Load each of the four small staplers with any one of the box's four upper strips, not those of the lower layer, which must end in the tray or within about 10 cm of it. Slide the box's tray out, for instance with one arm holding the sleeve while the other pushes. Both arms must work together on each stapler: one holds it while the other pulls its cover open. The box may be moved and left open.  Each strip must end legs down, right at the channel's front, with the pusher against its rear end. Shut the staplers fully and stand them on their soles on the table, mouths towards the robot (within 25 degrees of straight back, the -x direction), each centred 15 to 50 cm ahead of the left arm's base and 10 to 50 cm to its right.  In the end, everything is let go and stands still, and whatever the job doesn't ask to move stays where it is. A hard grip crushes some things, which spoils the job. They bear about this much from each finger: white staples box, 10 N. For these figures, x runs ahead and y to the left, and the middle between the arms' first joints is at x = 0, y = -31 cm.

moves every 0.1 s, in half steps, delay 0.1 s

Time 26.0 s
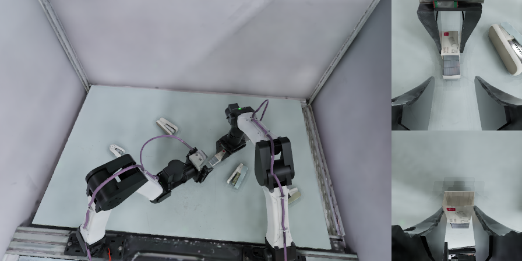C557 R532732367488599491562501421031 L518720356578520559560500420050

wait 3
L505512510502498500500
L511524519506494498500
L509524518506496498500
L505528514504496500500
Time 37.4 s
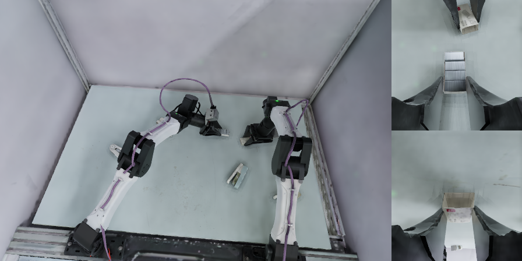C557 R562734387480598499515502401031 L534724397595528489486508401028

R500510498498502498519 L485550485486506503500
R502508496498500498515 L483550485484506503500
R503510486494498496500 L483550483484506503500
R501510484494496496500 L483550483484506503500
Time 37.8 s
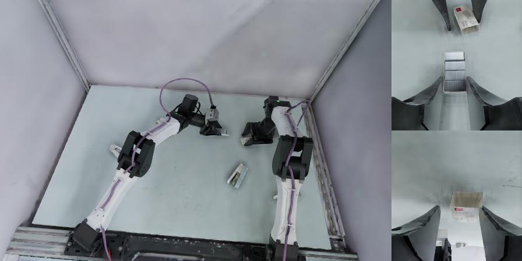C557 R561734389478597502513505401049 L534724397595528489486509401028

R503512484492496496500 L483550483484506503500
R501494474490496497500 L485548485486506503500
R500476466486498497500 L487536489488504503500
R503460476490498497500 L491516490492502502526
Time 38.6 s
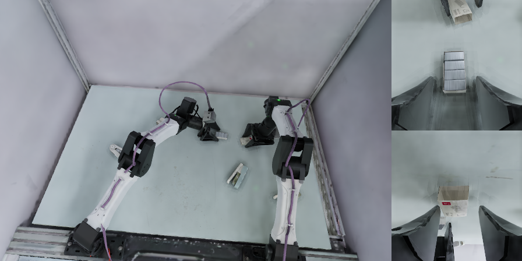C557 R562732386478598496513499401049 L532729396595527484483503402053

R500462508506496498500 L500508498
R500472502 L498504500
R500474502 L494498502500496502500
R500474504 L484490503
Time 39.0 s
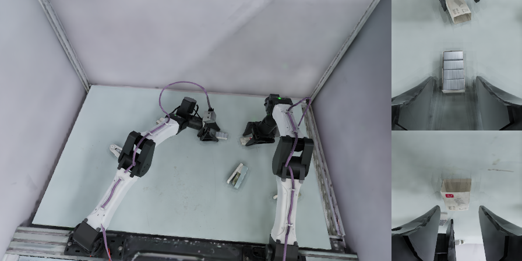C557 R562730387479598497513500401049 L532730395595527484483503402053

R500476506506498498500 L478484503498494502500
R500482504 L474480505498494502500
R500488502 L474474507500492502500
R500488502 L477470511502492502500
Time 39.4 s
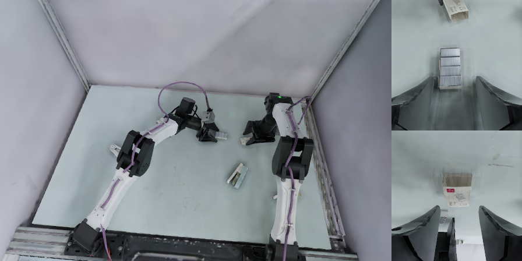C557 R562729387479598497513500401049 L531730395595527484483501402053

R500488502 L479464511502492502500
R500488502 L481460515504492502500
R500488502 L479456515504492500500
R500490502 L479452517504492500500
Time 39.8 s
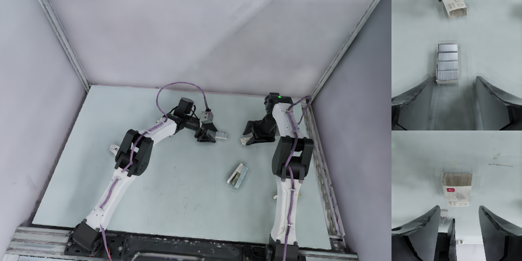C557 R562728387480598498514501401049 L529730394595527484483500401053

R500496500 L483452517504492500500
L489454517506492500500
R500508498 L493454516506492500500
R500508500 L493454514508492500500
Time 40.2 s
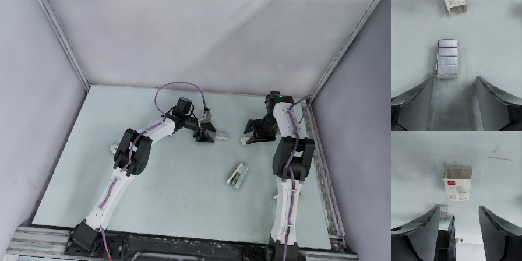C557 R562726387480598499514501401049 L527730394595528484484499401053

R500504502 L493454516508494500500
R500504502 L495454516508494498500
R500504500 L499456516508496496500
R500504502 L505464512508498496500
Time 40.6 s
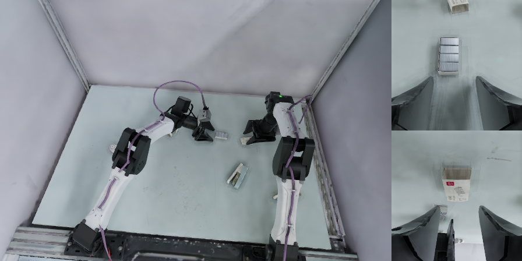C557 R562727387480598498514501401049 L526728395595530487487499401053

R500504502 L506476504506500496500
R500504500 L508492500
R500504502 L506502498
R500504502 L506506498
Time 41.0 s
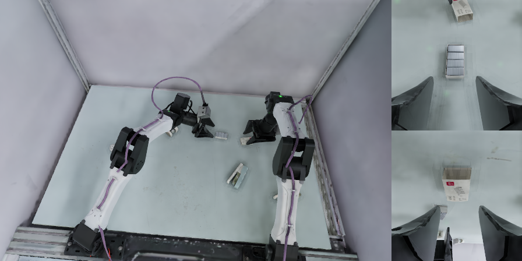C557 R562727387480598498514501401049 L526723397595528489488502401053

L504506496
L504508496
R500504502 L504508494
R500504502 L504508494
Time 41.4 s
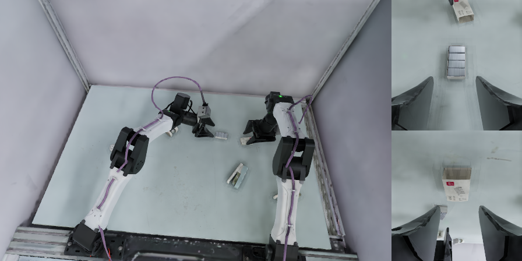C557 R562727387480598498514501401049 L526723397595528489488502401053

L502508494
L500508496
L500508496
R500504500 L500508496
R500506500 L500506498
R500504498 L500506498
R500492494 L500504506500492504527
R501478490 L503502514502482508527
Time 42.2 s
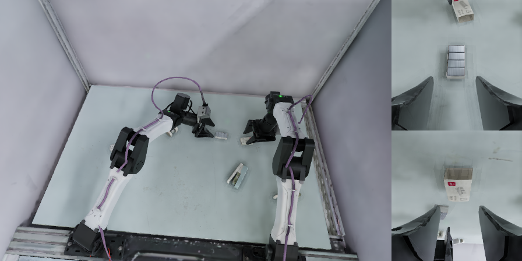C557 R562727387480598499514502401049 L526723397595528489488502401057

R505464478500502500500 L501496518505472514519
R508452468504502500500 L505476522509466516500
R513438443504504500500 L511444525515460515500
R518420431506506500500 L513428527517456513500
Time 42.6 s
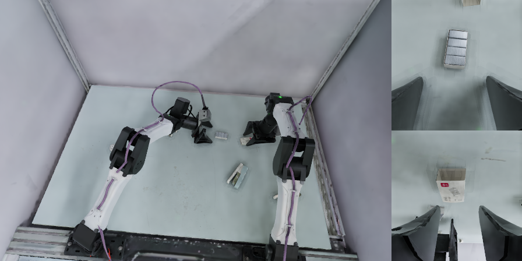C557 R561727384479598496514499401049 L525729397594535497498498400080

R515418447510506499500 L511434527517460511500
R521422449510506499500 L510442530515460509500
R523436439506508500500 L505450528514458507500
R522444419500508500500 L501456524512456507500
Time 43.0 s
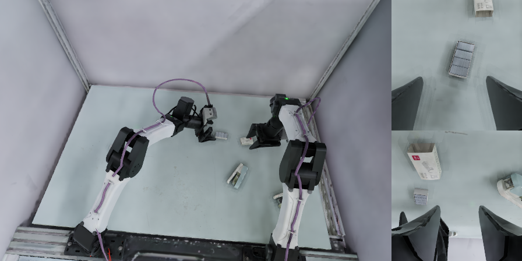C557 R562717375480598498512501401049 L526724398590542514514503401080

R521438413500510500500 L503452520514456505500
R522432417502510500500 L509440522516456503500
R521432413502510500500 L509436522518456501500
R516450433500508500500 L505440524518464497500
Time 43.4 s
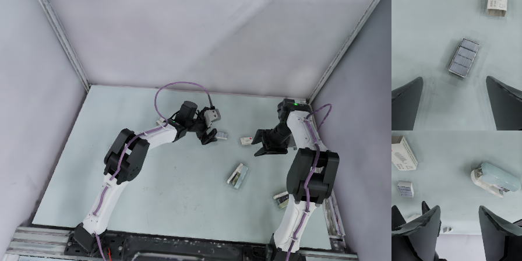C557 R565710364480598498508500400049 L526724397583547529530505405080

R514454427498508502500 L503442524518462495500
R514456423496510502500 L501444522518458495500
R512460419496508502500 L501446520516458495500
R514454427500510500500 L509440514520454493500
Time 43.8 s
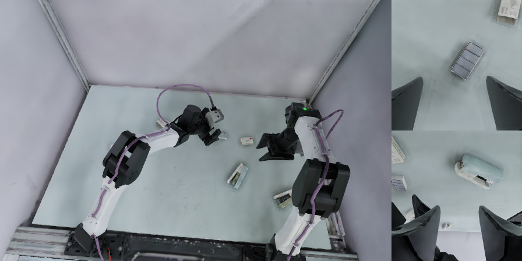C557 R567704355480598499505500400049 L526723397577548542544509411080

R513454437504508500500 L511434513521448489500
R509470451500506500500 L507436514523442485500
R506484464 L505436514523438483500
R503494474 L503436514523436479500
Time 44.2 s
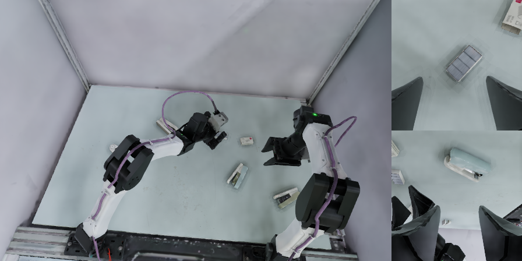C557 R569698349480598503501503400049 L528722395567546558560513421080

R501500478 L499436516525434475500
R501500478 L497438514524434471500
R501500478 L495440514524434469500
R501498482 L493450512524436467500
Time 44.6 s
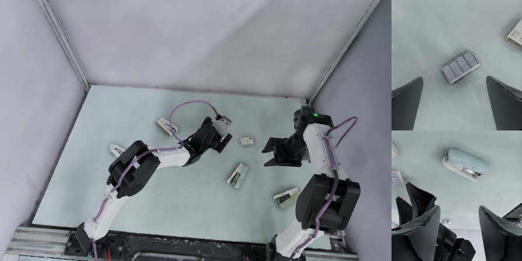C557 R569698348480598502501502400049 L530721393553539575578514438080

R503492488 L491464511522436467500
R502492494 L490490505520440469500
R500496498 L490516501516442471500
L494540498513450477500
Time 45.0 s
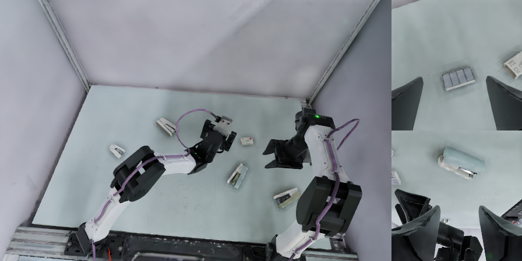C557 R569697346480598501500501400049 L531715392538525589591507460080

L498540498511458479500
L500518504511466481500
L503500510511474483500
L503492512509480485500
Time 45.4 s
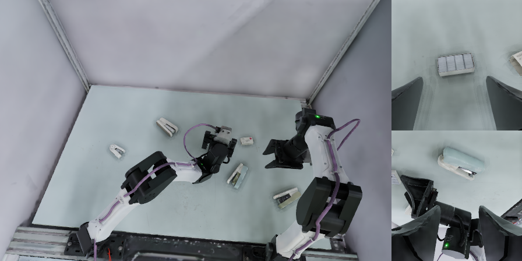C557 R569697346480598501500501400049 L531724389525522594596503473080

L503496512509486489500
L502508508506488492500
L504516506506490496500
L506518504504492496500
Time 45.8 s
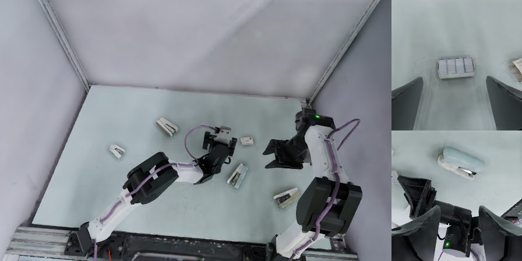C557 R569697346480598501500501400049 L531724390522520595597501477080

L508512504506492496500
L506504506506492496500
L506498506506492494500
L504494508506492494500
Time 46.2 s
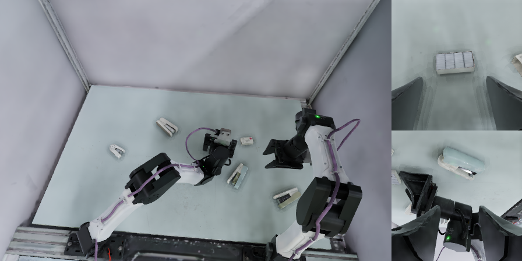C557 R569697346480598501500501400049 L532727390522520595597501477080

L504494508506492494500
L502494508506492496500
L502494508506492496500
L502496506506492496500
L500500502504494498500
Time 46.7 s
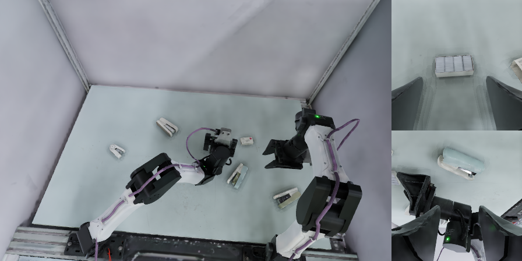C557 R569697346480598501500501400049 L532726390521518596598500479080

hold
hold
hold
hold
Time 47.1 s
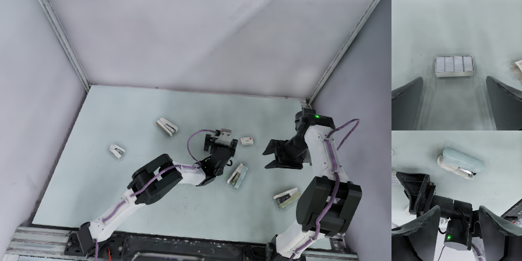C557 R569697346480598501500501400049 L532726390519517597598499481080

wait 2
L503508510
L505516520
L505520524
L501526520496502504500
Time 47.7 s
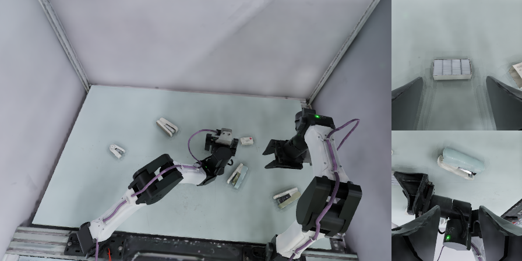C557 R569697346480598501500501400049 L534726391519515597598498481080

L497528522496500504500
L494524530496498504500
L492522534496498504500
L488526535494498506500
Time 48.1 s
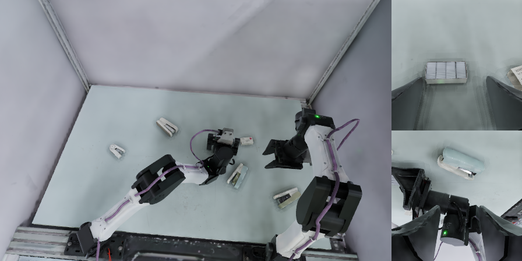C557 R569697346480598501500501400049 L536728393519514597598497482080

L488524531494498506500
L489520527496498506500
L491518519496500506500
L489518513494500506500
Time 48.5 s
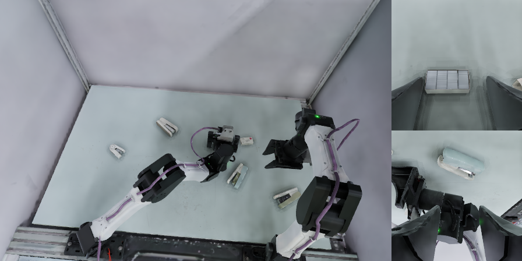C557 R569697346480598501500501400049 L536728397517514598599497483080

L487518511494500506495
L487516511494500506495
L487514511494500506495
L487514511496500506495
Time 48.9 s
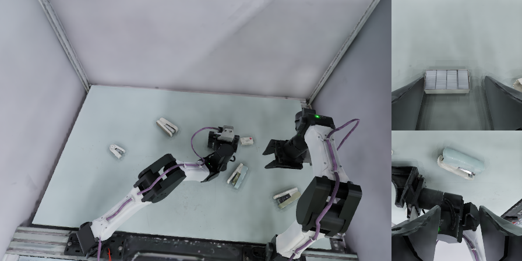C557 R569697346480598501500501400049 L536729397517515597599497483075

L489512511496500504495
L492510506496502504495
L496510502496502504495
L498510498498502502495
